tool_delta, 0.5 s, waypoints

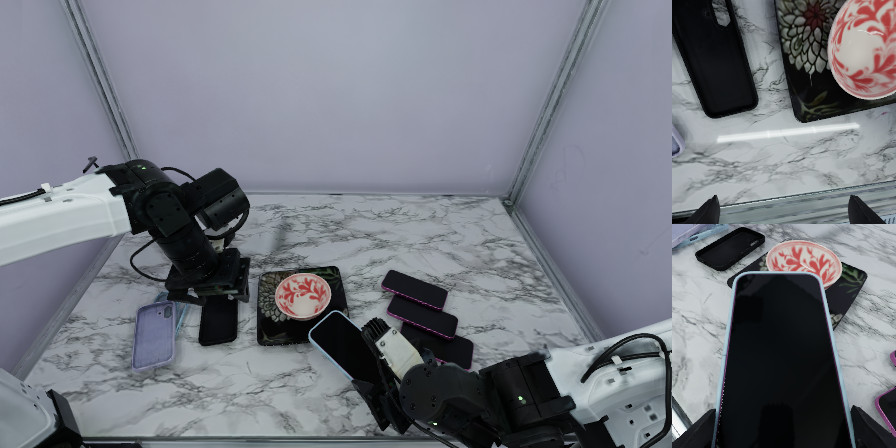R 71 533 282, -56 53 64, 72 -7 69, 75. L -183 479 379, 14 98 14, 99 -14 -1, 75. Camera 652, 1 64 77, 100 -2 0

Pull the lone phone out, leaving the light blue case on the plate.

R616508464550542497480 L523570427440548548485
